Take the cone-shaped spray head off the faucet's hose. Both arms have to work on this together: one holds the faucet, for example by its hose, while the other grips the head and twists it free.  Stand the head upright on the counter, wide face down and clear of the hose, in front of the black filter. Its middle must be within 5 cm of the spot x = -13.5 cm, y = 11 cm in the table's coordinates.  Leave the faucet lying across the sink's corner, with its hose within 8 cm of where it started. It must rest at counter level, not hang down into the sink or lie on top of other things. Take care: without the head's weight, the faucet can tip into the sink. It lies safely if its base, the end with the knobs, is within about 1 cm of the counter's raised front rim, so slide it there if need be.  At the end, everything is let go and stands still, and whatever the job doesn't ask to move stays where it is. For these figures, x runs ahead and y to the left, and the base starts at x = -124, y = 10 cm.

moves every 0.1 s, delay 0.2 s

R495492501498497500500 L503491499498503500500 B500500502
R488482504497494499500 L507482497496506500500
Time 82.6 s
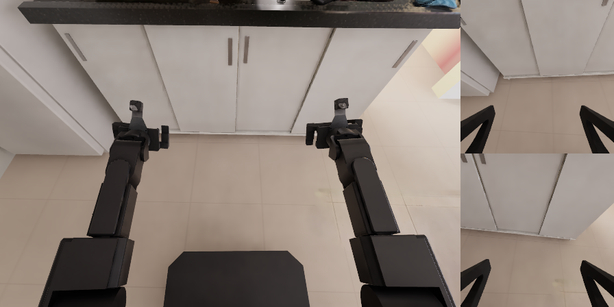C560 R574626352510551585599485498100e580604234 L436627352491554584599516501100e430604235

R481463508496489499500 L511461497495510501500
R476448513495485498500 L511448497494513502500
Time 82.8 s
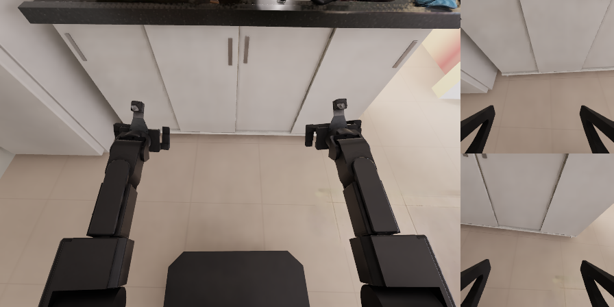C560 R573627351508555583599485500100e580604234 L437628351493558581599514498100e429604235

R478436518498484497495 L513438500496514502500
R475438517497484497495 L514439499496513502500
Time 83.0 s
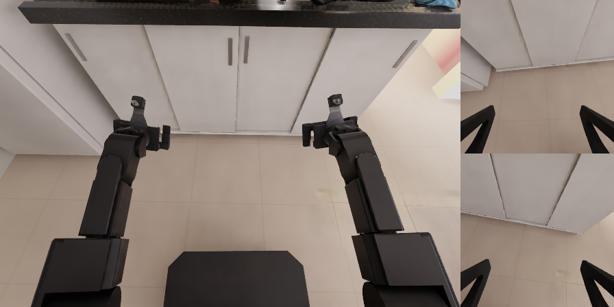C560 R567620351499563577598486513100e583603238 L440621349501566575598513487100e425602237

R475445513495484497494 L517443497495513502500
R474446513495484498500 L519444496493513502500
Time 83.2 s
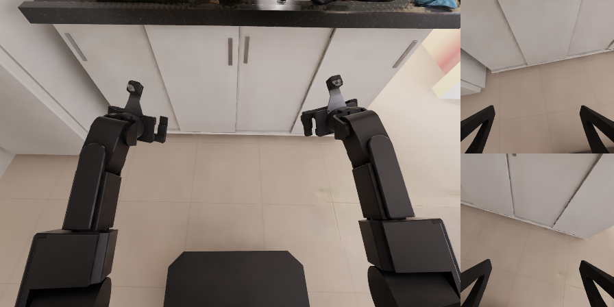C560 R563612353493566575597486522096e585601243 L442613348506569572597512480100e423601240

R477445513496485497500 L522445497493510502500
R476446513496485497500 L524445498494508502500
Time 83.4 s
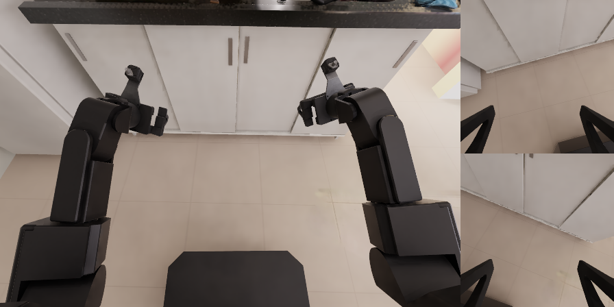C560 R558604354485571569593487534092e587598251 L446604346512575566595510471100e420599245

R476447512495485498496 L531450495494508501493e447449550
R476449513494485498500e515462551 L533452495494506500493e415409562
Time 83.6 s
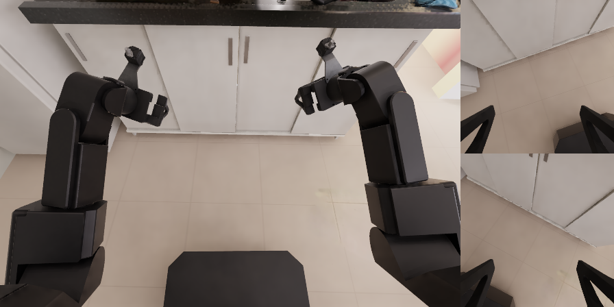C560 R553595356479575562589488544091e588595260 L449594345514580559593510464100e418596253

R477453514493485498495e533444553 L519458490492505511491
R482458513492485494500 L524458491491503509500
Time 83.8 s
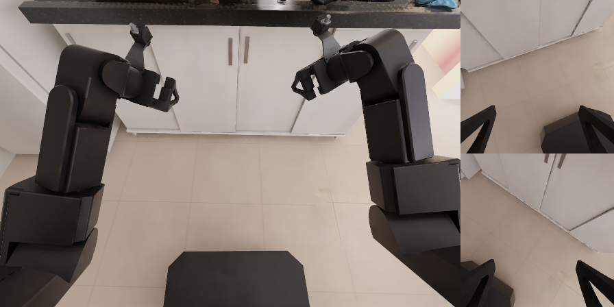C560 R546584357472578556583491555088e589589269 L459585345523582553592500461094e411586263

R486459512492486493500 L541460489491506504493e491400565
R482459512492487494500e526415545 L538464489492505505495
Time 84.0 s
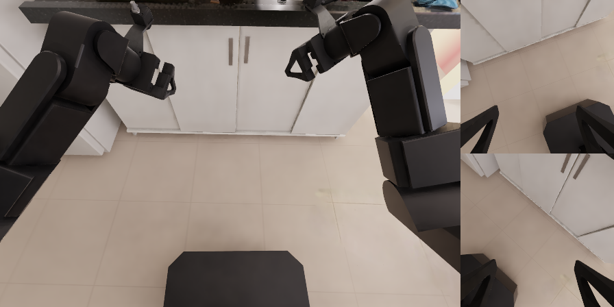C560 R540575358465581547576495565085e595578280 L461577343518587547592502462089e396564276

R489468512493491495500e515430533 L524470494495502505495
R496477512495494495500 L520478495495502502500e513452524
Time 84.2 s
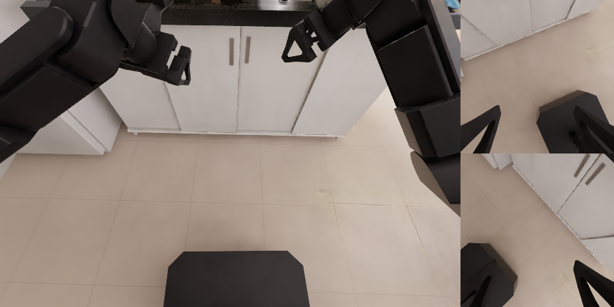C560 R535566359461584537567498574084e601563289 L470569341518590539591499458084e395546289

R501492507497498498500 L515493495497502501500
R503501505e503488503 L507497500
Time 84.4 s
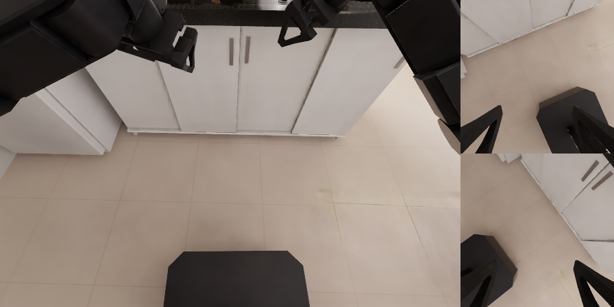C560 R531558361461587531561499579084e603550296 L474563340517593533591499459081e398532295

R503502503e503493501 L503502498
R505499503 L503503497
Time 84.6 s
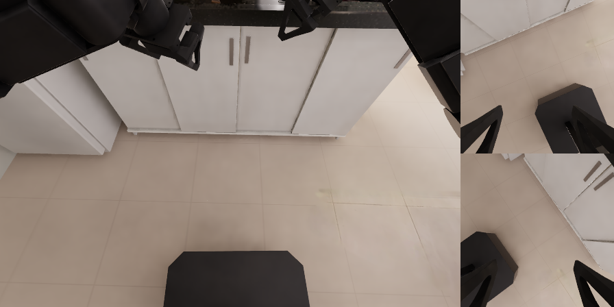C560 R531558361462588529560500580084e603547297 L475561340516593534591500458081e399529297

R506497504 L503503497
R506496504 L503502498
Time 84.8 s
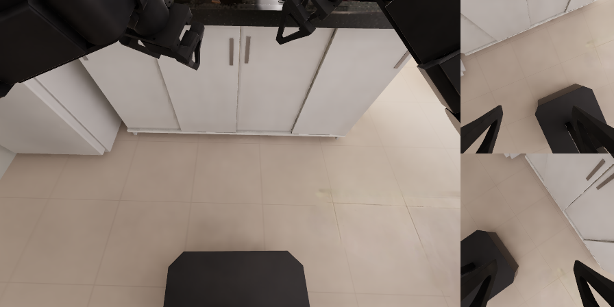C560 R531559361462588529560500580084e603547297 L475561340516593534591500458081e399529297

R505498504 L503501498
R502499502 L502501498
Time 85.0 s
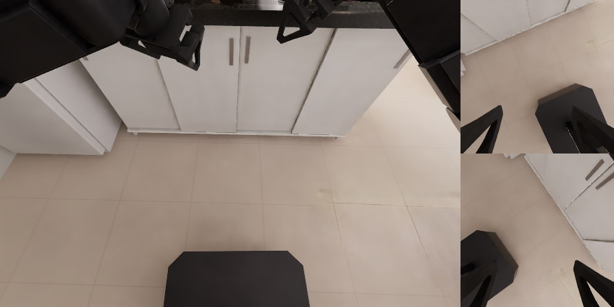C560 R531559361462588529560499580084e603546297 L475561340516593534591500458081e399529297

hold
hold
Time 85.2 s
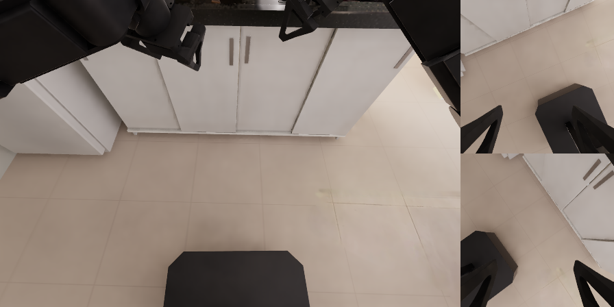C560 R532558362463588530561499579084e604546297 L476561339516593534591500458081e399529297

hold
B505499500
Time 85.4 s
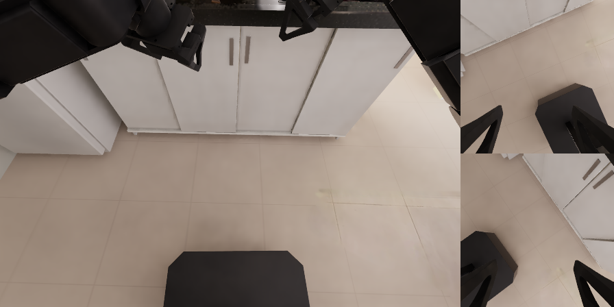C560 R532558362463588530561499579084e604546297 L476561339516593534591500457081e399529297

B510497500
B514496500
B518494500
B520494500
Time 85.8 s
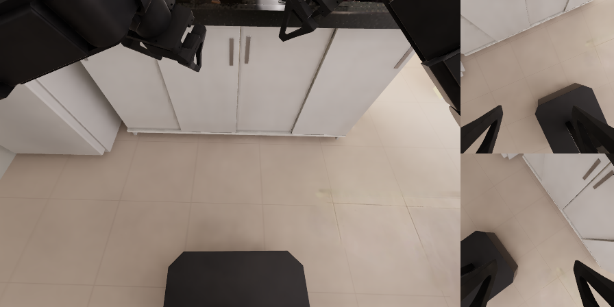C560 R532559362463588529561499579084e604546297 L476562339516593534590500457081e399529297

B520493500
B520493500
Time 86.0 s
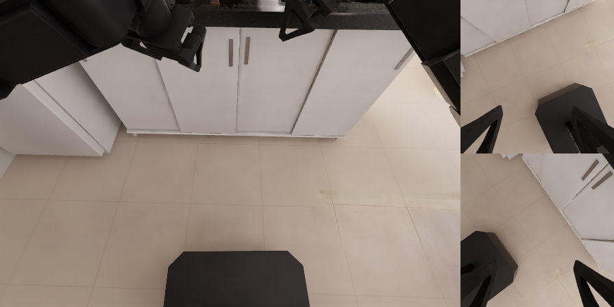C560 R532558362463588529561499579084e604546297 L476562339516593534590500457081e399529297

B520493500
B520494500
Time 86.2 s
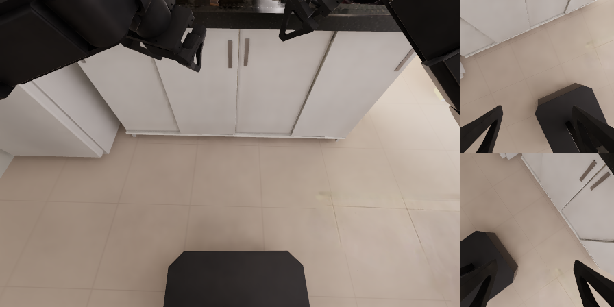C560 R532558362463588529561499579084e604546297 L476562339516593534591500457081e399529297

B520494500
B520494500
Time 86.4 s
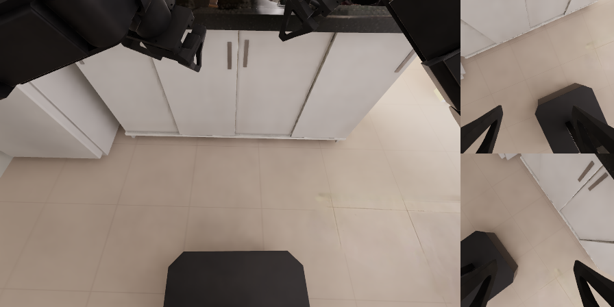C560 R532558362463588529561499579084e604546297 L476562339516593534591500457081e399529297

B519493500
B519493500
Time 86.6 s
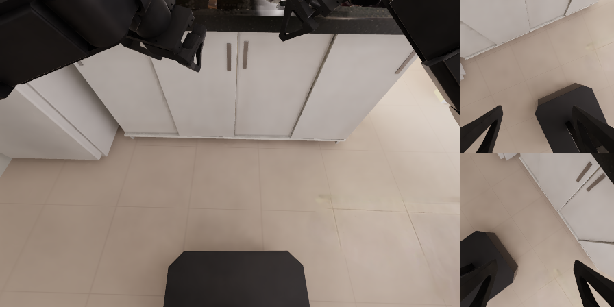C560 R532558362463588529561499579084e604546297 L476562339516593534591500457081e399529297

B519493500
B520493500
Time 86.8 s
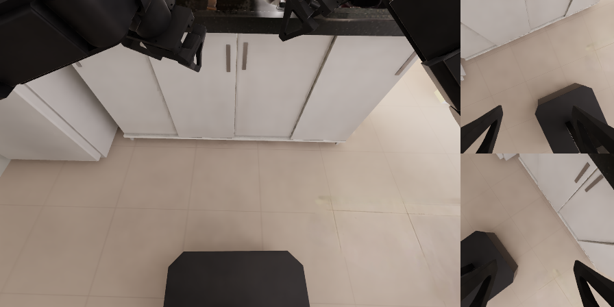C560 R532558362463588529561499579084e604546297 L476562339516593534591500457081e399529297

B520494500
B520494500
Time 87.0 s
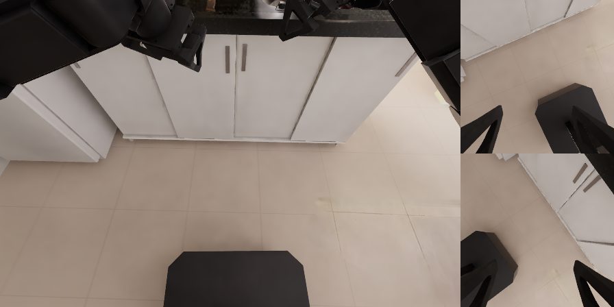C560 R532558362463588529561499579084e604546297 L476562339516593534591500457081e399529297

B520494500
B520493500
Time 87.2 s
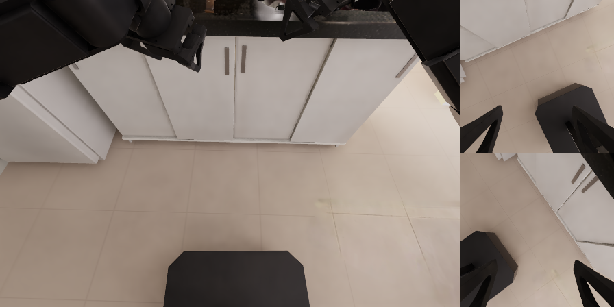C560 R532558362463588529561499579084e604546297 L476562339516593534591500457081e399529297

B519493500
B519493500
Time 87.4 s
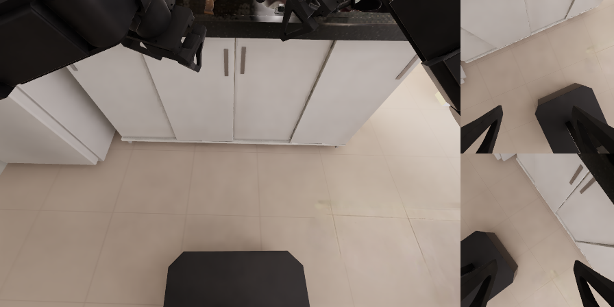C560 R532558362463588529561499579084e604546297 L476562339516593534591500457081e399529297

B519493500
B520494500
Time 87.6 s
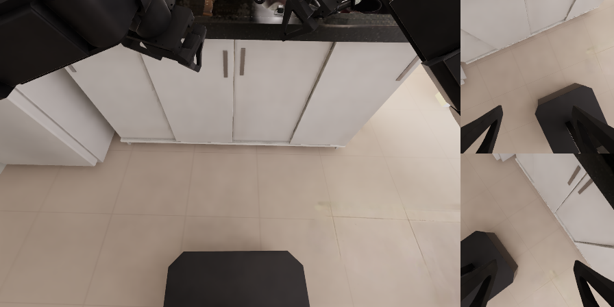C560 R532558362463588529561499579084e604546297 L476562339516593534591500457081e399529297

B520494500
B520494500
